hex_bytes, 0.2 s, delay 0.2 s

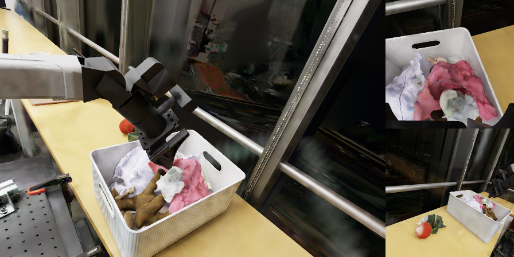R 1 333 409, 64 70 31, 43 0 -90, 55. Camera 560, 11 49 87, 97 -22 0

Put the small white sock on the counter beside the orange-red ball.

7C77FF8907FF7F87FF428
